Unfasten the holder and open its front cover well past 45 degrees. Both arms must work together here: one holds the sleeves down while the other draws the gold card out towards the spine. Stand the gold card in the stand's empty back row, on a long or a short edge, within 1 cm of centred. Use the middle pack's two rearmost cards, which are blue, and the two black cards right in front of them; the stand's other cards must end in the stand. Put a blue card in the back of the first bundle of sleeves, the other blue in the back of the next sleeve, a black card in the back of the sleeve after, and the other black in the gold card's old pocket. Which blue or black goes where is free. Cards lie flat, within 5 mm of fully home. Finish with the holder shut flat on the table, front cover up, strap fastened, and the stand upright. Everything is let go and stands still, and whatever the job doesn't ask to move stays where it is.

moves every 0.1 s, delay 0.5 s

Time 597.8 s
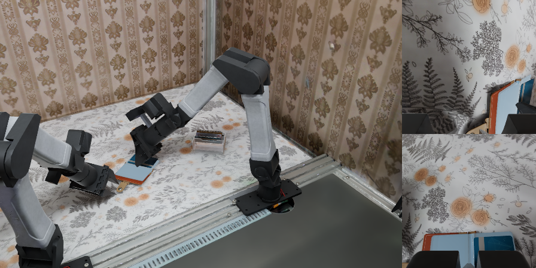C533 R451685489426567507533527591000 L439685460515581557527441576028

L505474513509502496500
L505480511506502497500
L504486508504501498500
L503491505
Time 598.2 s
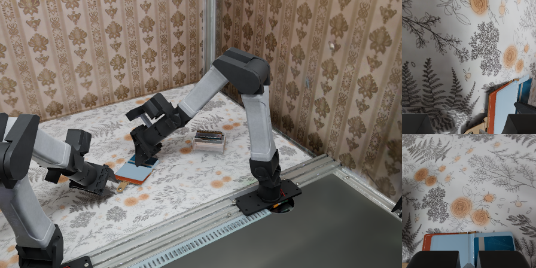C533 R451685489426567507533527591000 L439683461515579559527439575029

L501497502
hold
hold
hold
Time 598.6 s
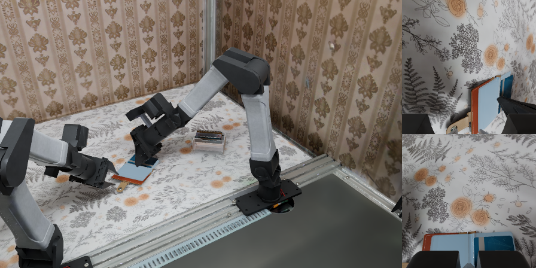C533 R451685489426567507533527591000 L440677463518575564526434570029

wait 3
R502498500
R505496499
R507493499
R509491499
R511487499
R512484499
R511480500
R509477502501501503500
R504477503501501504500
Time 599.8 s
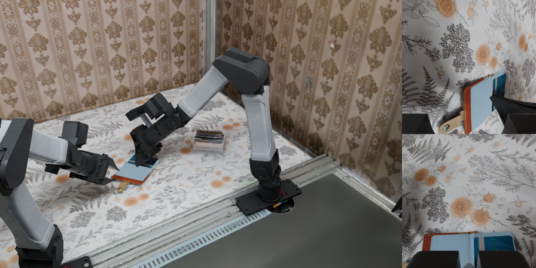C533 R451685488426567507533527591000 L440675465519573565526432569029

R500477505502501506500
R496477506502501506500
R496478506502501506500
R495477506502501506500
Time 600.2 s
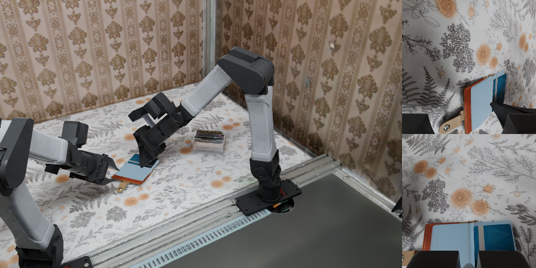C533 R455685487428569506533526591000 L440675465519573565526432569029

R495477506502501506500
R493478506502501507500
R492480505503500507500
R493485504502500505500
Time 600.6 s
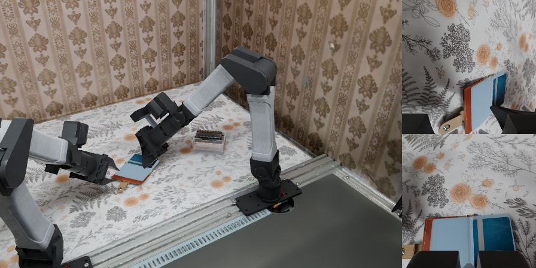C533 R457685486430571506534526590000 L440675465519573565526432569029

R494491502501500503500
R495495501
R496495501
R496496501
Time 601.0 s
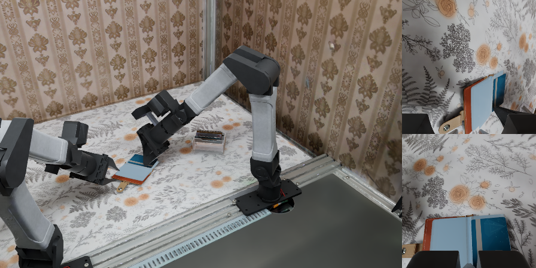C533 R458683487429570507535526590000 L440675465519573565526432569029

R496496501
R496496501
R497496501
R497496501
R497497501
R498498500
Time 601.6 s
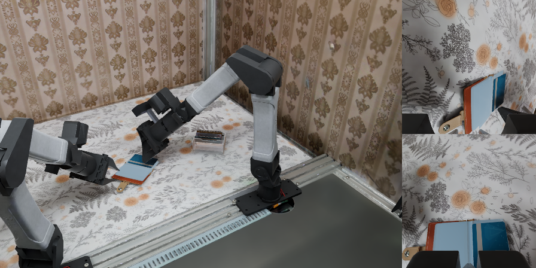C533 R457681488427568508534526590000 L440675465519573565525432569029

hold
hold
hold
L504503504502501498495
L508505508504502497495
